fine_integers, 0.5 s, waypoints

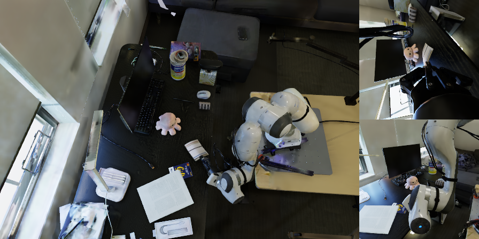R 471 185 79, 55 -74 -39, -23 31 -92, 3. Camera 558 627 1514, 4 -44 -90, -100 -6 -1
47131,18455,7882,-7381,22449,-14934,338

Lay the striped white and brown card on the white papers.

48942,21286,9852,-8635,21605,-14323,33
